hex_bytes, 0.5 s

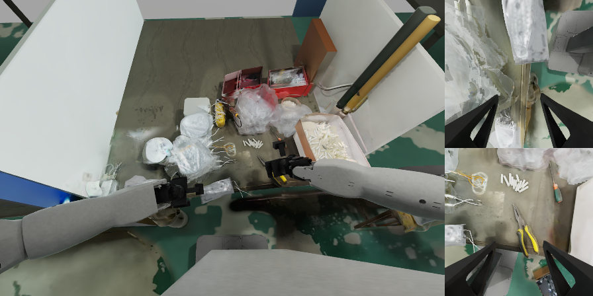R 233 750 293, -11 90 41, 97 0 26, 85. L -170 809 189, 15 96 24, 13 22 -97, 75. Base. Head 0 63. Camera 880, -1 89 45, 100 1 0

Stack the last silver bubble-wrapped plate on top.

800800800800800800102A988CF84D7D97E17B528B800800800800800
